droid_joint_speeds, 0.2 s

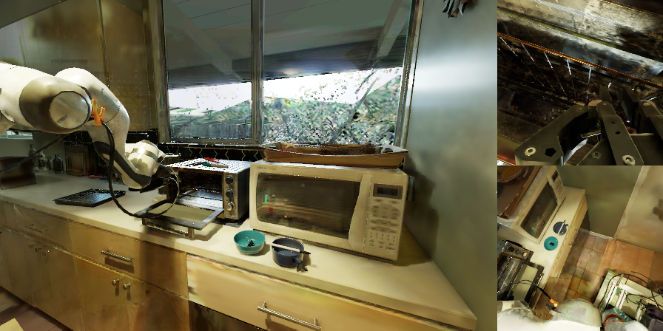R joints -29 21 49 -112 -103 151 79, 725 189 172, 83 -8 -55, -13 93 -34, 19. Camera 33 -602 431, 86 49 -17, 49 -87 0

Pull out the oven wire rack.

[0.05, 0.12, -0.04, 0.09, -0.05, -0.03, -0.02, 0.78]
